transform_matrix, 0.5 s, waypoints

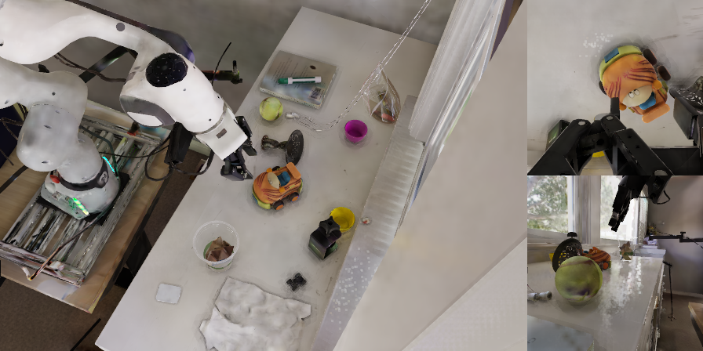R 457 50 135, 33 19 -92, -19 97 13, 55. Camera 679 -485 1009, -18 50 -85, 94 33 0
matrix: -0.924 -0.188 0.333 0.457 -0.131 0.974 0.186 0.050 -0.359 0.128 -0.924 0.135; gripper: 0.055

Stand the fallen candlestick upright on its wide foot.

matrix: -0.802 0.036 0.596 0.451 0.149 0.979 0.140 0.190 -0.579 0.201 -0.790 0.070
